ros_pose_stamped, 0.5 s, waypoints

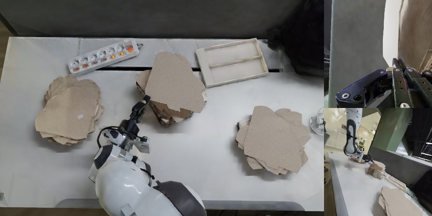R 615 223 169, 88 -47 -8, -8 3 -100, 3. Camera 255 167 1193, 30 0 -95, 0 -100 0
pose: {position: {x: 0.6147, y: 0.2231, z: 0.1690}, orientation: {x: -0.381, y: 0.629, z: -0.582, w: 0.348}}
gripper: {position: 0.0026}

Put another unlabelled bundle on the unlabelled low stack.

pose: {position: {x: 0.5491, y: 0.0664, z: 0.1965}, orientation: {x: -0.324, y: 0.664, z: -0.607, w: 0.292}}
gripper: {position: 0.0003}
